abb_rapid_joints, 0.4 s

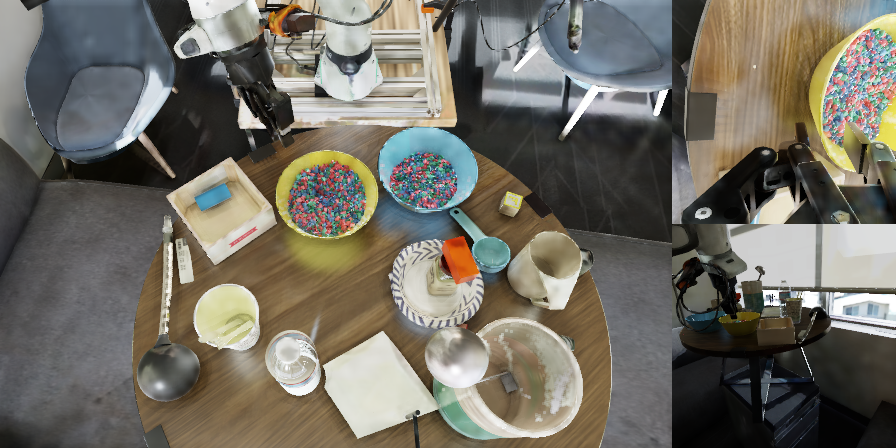R joints -13 -29 -12 -146 22 128 13, 429 -123 113, 34 29 -89, 67 59 45, 34. Camera 900 -31 719, -45 0 -89, 1 100 0
MoveAbsJ [-13.2,-29.1,-12.3,-145.6,22.1,128.0,13.1], vmax, fine, tool0;
g_MoveTo 34.0;

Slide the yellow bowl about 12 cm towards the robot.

MoveAbsJ [-12.4,-27.3,-11.7,-146.5,23.5,130.7,12.6], vmax, fine, tool0;
g_MoveTo 34.3;
